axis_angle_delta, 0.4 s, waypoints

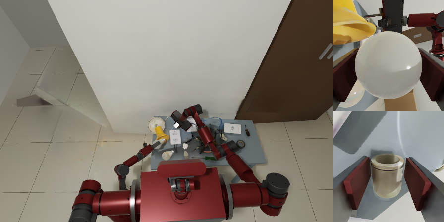R 621 -54 27, 25 17 -95, 69 66 30, 39. L 408 109 148, 60 -77 -21, -14 -36 92, 57. Camera -166 41 1382, 56 -1 -83, -5 -100 -3

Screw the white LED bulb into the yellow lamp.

right position: -0.2 -0.1 0.5; rotation: 0.98 -0.09 0.16 0.1; gripper: 4.8
left gripper: 1.7
